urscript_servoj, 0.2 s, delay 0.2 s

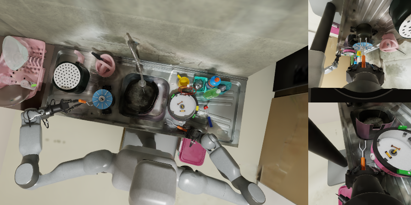R joints 37 -9 -109 130 27 -24 -34, 232 -213 17, 11 46 -88, 97 -24 -1, 18. L joints -4 26 63 -87 102 25 -81, 279 473 273, 47 -79 -39, 86 51 -1, 18. Camera 263 3 1490, 8 2 -100, 20 -98 0
servoj([0.6500, -0.1581, -1.9059, 2.2608, 0.4763, -0.4250, -0.5866]) # right
rq_move(204) # right
servoj([-0.0677, 0.4544, 1.0959, -1.5195, 1.7724, 0.4427, -1.4141]) # left
rq_move(204) # left

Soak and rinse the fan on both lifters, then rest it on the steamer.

servoj([0.6480, -0.1519, -1.9049, 2.2586, 0.4823, -0.4250, -0.5852]) # right
rq_move(162) # right
rq_move(243) # left
